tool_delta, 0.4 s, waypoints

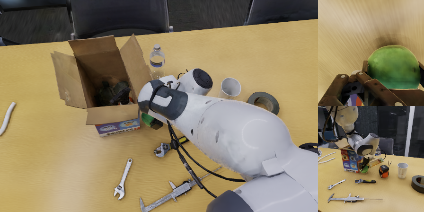R -23 822 378, -41 91 7, -27 -4 -96, 73. Camera 866, 0 89 46, 100 0 0

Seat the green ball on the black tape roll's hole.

R531481393502501499460
